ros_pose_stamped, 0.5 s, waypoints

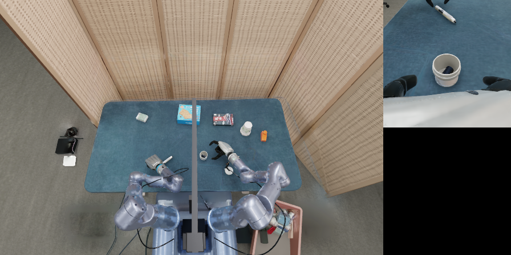R 414 -115 70, -11 83 -54, 99 14 0, 87, tips -6 82 134, -13 154 138, -23 79 97, -35 84 75, -51 82 66. L 334 236 28, 9 -10 -99, 76 65 0, 46, tips 0 88 126, 14 130 141, 21 81 92, 35 87 77, 51 83 66. Camera -84 -2 1319, 48 2 -88, 2 -100 -1
right_pose: {position: {x: 0.4145, y: -0.1149, z: 0.0703}, orientation: {x: -0.576, y: -0.663, z: -0.315, w: 0.359}}
right_gripper: {position: 0.0865}
right_thumb: {thumb_x: -0.0059, thumb_y: 0.0820, thumb_z: 0.1336}
right_index: {index_x: -0.0134, index_y: 0.1536, index_z: 0.1380}
right_middle: {middle_x: -0.0233, middle_y: 0.0785, middle_z: 0.0972}
right_ring: {ring_x: -0.0355, ring_y: 0.0844, ring_z: 0.0752}
right_little: {little_x: -0.0513, little_y: 0.0816, little_z: 0.0660}
left_pose: {position: {x: 0.3336, y: 0.2362, z: 0.0281}, orientation: {x: 0.419, y: 0.905, z: -0.028, w: 0.063}}
left_gripper: {position: 0.0460}
left_thumb: {thumb_x: -0.0002, thumb_y: 0.0882, thumb_z: 0.1259}
left_index: {index_x: 0.0137, index_y: 0.1299, index_z: 0.1413}
left_middle: {middle_x: 0.0206, middle_y: 0.0808, middle_z: 0.0915}
left_ring: {ring_x: 0.0350, ring_y: 0.0874, ring_z: 0.0771}
left_little: {little_x: 0.0507, little_y: 0.0833, little_z: 0.0663}

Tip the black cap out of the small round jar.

right_pose: {position: {x: 0.4018, y: -0.0752, z: 0.0327}, orientation: {x: -0.577, y: -0.663, z: -0.314, w: 0.359}}
right_gripper: {position: 0.0840}
right_thumb: {thumb_x: -0.0060, thumb_y: 0.0813, thumb_z: 0.1341}
left_pose: {position: {x: 0.3208, y: 0.2258, z: 0.0085}, orientation: {x: 0.419, y: 0.905, z: -0.030, w: 0.063}}
left_gripper: {position: 0.0442}
